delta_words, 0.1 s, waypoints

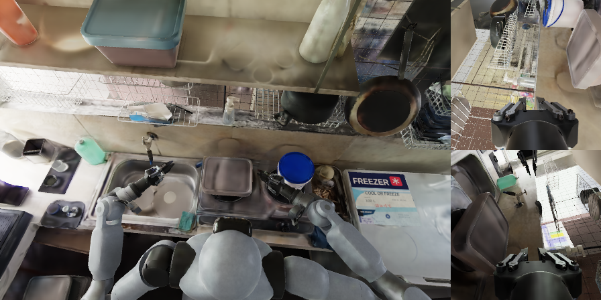R 168 918 465, -72 18 67, 2 -96 27, 21. L -216 901 496, 74 -2 67, 11 99 -8, 20. Camera 1282, 2 85 53, 100 -2 0

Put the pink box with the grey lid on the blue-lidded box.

R right 30 down 110 near 10 tipnear 9 cw 6 tipleft 7 close 1 L right 40 down 110 tipnear 4 tipright 3 close 1
